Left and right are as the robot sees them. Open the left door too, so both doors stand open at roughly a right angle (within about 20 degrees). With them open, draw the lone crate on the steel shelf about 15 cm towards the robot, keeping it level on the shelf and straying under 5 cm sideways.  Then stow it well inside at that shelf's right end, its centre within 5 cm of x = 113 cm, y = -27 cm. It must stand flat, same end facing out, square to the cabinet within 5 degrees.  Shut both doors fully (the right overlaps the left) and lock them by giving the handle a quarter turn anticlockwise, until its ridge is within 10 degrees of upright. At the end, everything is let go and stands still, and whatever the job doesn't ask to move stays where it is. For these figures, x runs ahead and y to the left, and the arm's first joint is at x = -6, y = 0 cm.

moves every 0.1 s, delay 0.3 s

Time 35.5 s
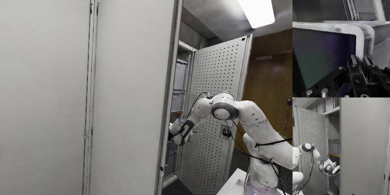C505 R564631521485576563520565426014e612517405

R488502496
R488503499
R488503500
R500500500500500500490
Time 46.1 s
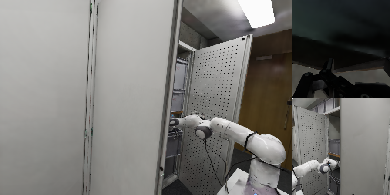C505 R539629592457565562430520431088e624572456

R516506502
R516506502
R515506502
R515505502
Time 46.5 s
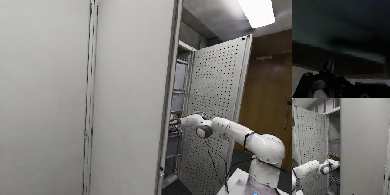C505 R549630598459566563429521433088e628572459

R514506501
R512505500
R510506499
R509506498
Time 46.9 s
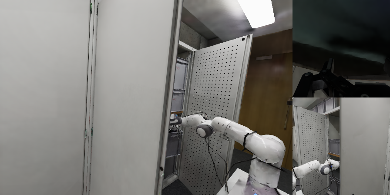C505 R553630601459566564429521433088e629572460

R509506498498501499500
R509506498
R507506497
R505506496
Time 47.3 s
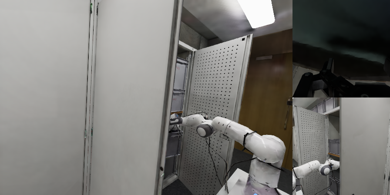C505 R556630602459565564429521433088e631572461

R503507495
R502507494
R500500500500500500500
hold
